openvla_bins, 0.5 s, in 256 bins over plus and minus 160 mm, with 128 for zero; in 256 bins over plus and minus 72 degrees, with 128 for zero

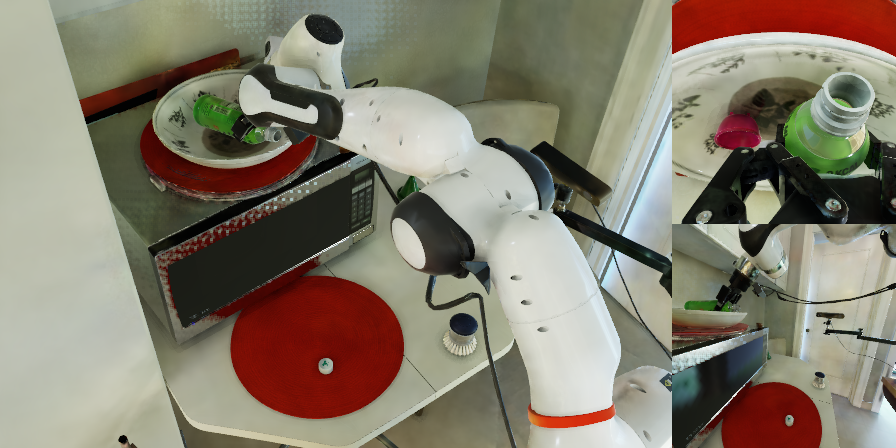R -174 -193 1399, -46 36 82, -58 58 -58, 64. Camera 1237, 0 -71 -70

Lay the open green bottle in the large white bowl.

126 135 144 128 133 136 70
